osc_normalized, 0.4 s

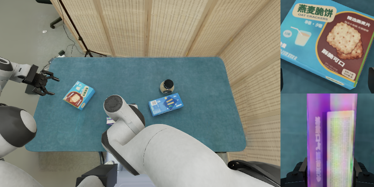R 373 73 98, 0 0 -100, -100 -10 0, 36. L 565 498 147, -5 -56 -82, -100 8 1, 85. Camera 239 -21 859, 37 0 -93, 0 -100 0

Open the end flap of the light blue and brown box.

[0.002, 0.000, -0.002, 0.000, 0.000, 0.000, 0.99, 0.019, 0.065, 0.005, 0.000, -0.006, -0.008, -0.99]
